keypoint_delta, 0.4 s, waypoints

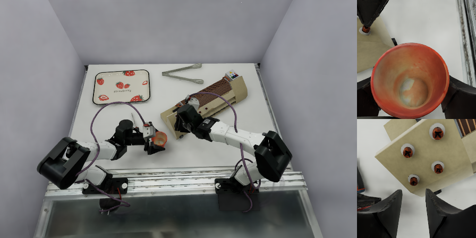R 26 843 456, -32 70 64, 94 33 11, 33. L -54 871 379, 96 23 14, 15 -1 -99, 66. Camera 958, 2 86 50, 100 -3 0

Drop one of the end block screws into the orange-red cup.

R489514513492492502499498504 L500500500496500525504500475
